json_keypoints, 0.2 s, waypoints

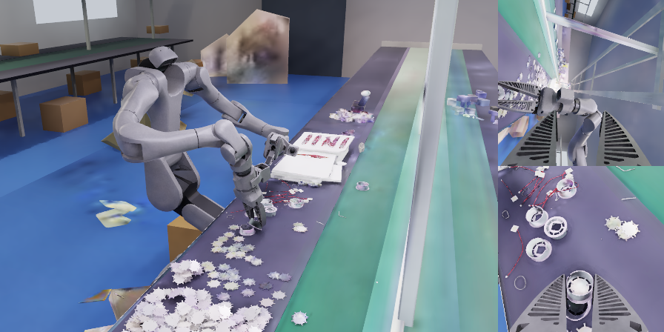R 455 -194 42, 6 40 -91, 89 -44 -14, 48. L 452 -41 249, 19 -96 19, 17 22 96, 79. Camera 967 -1663 813, -33 88 -34, 94 35 0
{"right": {"points": [447.7, -242.8, 151.7, 424.7, -179.4, 46.8, 485.2, -209.5, 37.5]}, "left": {"points": [428.7, 74.6, 226.8, 460.3, -30.1, 296.7, 443.8, -51.9, 201.6]}}

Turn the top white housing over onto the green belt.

{"right": {"points": [447.1, -241.8, 154.6, 426.9, -180.0, 48.9, 482.9, -207.4, 40.9]}, "left": {"points": [429.1, 74.0, 226.6, 460.6, -30.6, 296.5, 444.0, -52.4, 202.0]}}
